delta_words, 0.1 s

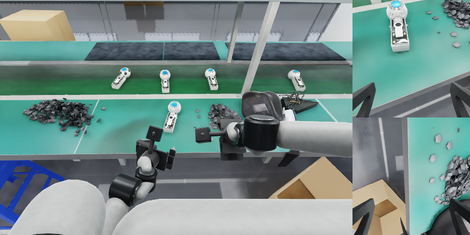R 167 482 352, -1 92 38, 0 -38 92, 89. L -51 533 373, 30 46 84, 94 1 -34, 90. Base. Camera 615, 0 72 70, 100 -1 0

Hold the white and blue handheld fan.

R right 0 tipaway 0 B510500500
